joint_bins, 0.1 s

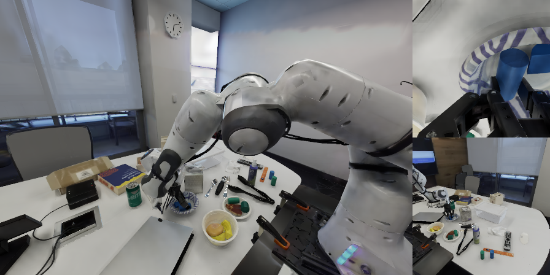R joints 45 70 -28 -83 14 124 122, 559 156 28, -23 -40 -89, 95 -28 -12, 29. Camera 85 490 611, 68 -65 -34, -68 -73 4

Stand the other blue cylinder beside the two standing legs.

131 113 125 107 129 137 124 1
